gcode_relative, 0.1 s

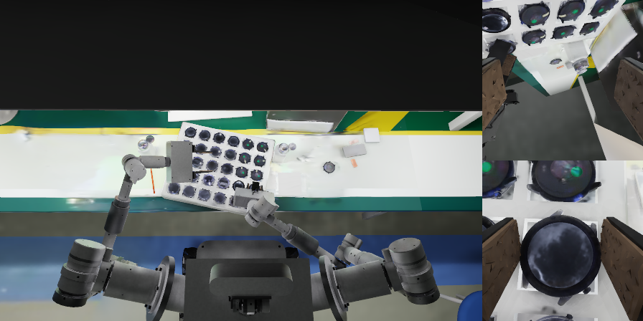R 338 -47 76, 56 -8 -82, -15 -99 -1, 47. L 411 136 195, 19 -82 -54, 95 1 31, 64. Camera 13 31 1369, 32 -2 -95, 0 -100 2

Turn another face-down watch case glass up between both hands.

T1 G91 G1 X-0.5 Y-0.1 Z-1.5 A0.0 B0.0 C0.0 S34.9
T2 G91 G1 X0.0 Y0.0 Z0.0 A0.0 B0.0 C0.0 S63.5
